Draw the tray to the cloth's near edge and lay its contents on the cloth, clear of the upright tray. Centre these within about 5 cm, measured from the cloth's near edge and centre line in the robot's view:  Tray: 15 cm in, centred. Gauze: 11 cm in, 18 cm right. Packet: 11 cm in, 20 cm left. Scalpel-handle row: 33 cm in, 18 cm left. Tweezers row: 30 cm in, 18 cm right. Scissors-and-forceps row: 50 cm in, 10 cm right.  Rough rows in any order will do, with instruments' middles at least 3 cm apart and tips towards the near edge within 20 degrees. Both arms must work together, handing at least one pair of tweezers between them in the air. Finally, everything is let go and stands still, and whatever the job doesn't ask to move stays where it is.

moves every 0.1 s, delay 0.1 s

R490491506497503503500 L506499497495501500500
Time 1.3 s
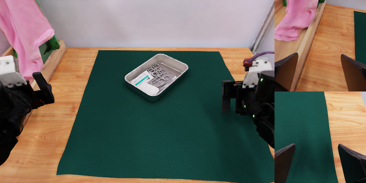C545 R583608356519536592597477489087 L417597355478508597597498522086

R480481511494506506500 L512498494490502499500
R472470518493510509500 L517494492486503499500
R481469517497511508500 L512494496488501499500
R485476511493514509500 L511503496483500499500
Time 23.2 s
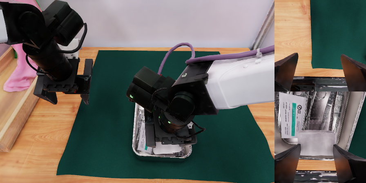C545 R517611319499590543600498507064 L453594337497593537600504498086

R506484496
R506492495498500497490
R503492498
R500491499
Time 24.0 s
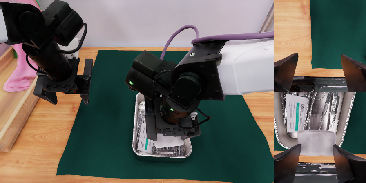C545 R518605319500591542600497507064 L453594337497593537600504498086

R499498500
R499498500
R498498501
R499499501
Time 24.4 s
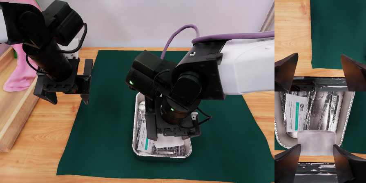C545 R518605318500591542600497507064 L453594337497593537600504498086

hold
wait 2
R514500503
R529500505501501501490
R540502506501502500490
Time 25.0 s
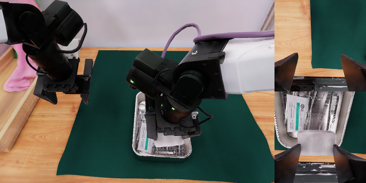C545 R519604319499590543600498506064 L453594337497593537600504498086

R548506504499501499490
R546510503498500498490
R544512503497498498490
R544514502497497498490
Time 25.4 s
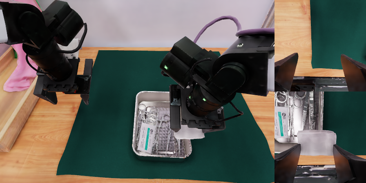C545 R532601322500589546600500499064 L453594337497593537600504498086

R542515502497496499490
R537517501496496499490
R535523501496495500490
R533528502497494500490
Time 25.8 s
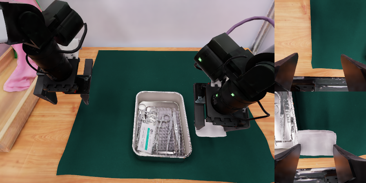C545 R547603324504589545600499494064 L453594337497593537600504498086

R526528500497493500490
R521529501498493501490
R514528503499492502490
R515530503499493502490
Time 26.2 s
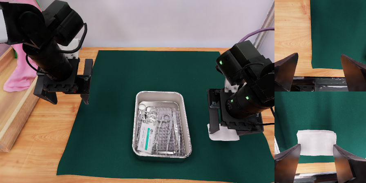C545 R558609325505590543600498494064 L453594337497593537600504498086

R509524502499493502490
R505521503500493502490
R502520503500494502490
R503522501499495501490
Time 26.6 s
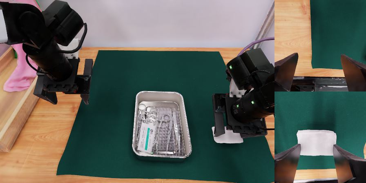C545 R563614326504590544600498495064 L453594337497593537600504498086

R503522499498495501490
R503521498498495501490
R502519498498496502490
R500520497497496502490
